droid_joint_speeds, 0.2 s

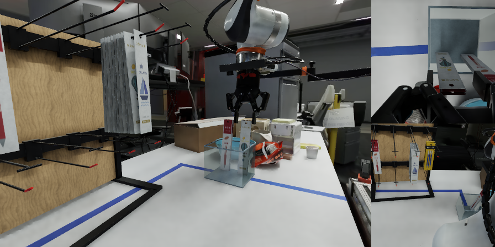R joints -16 -5 -20 -143 9 133 51, 365 -233 186, 1 18 -98, 100 -6 -1, 53. Camera 191 398 267, 54 -83 -13, -84 -54 -2

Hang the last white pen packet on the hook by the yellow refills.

[0.00, 0.00, -0.01, -0.01, 0.00, 0.01, 0.00, 0.38]
